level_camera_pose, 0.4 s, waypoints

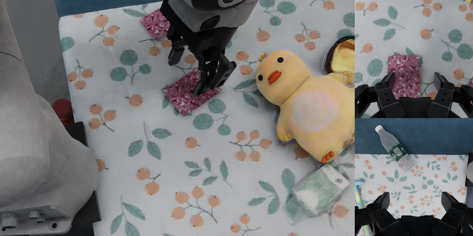R 229 452 -204, 1 100 1, -98 1 -22, 85. L 10 736 396, -32 92 -24, -59 0 81, 65. Camera 769, -1 92 39, 100 1 0
R557613199501600501402501478085 L502684349468592476441500581065

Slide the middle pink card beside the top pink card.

L504685344468592477441500581065
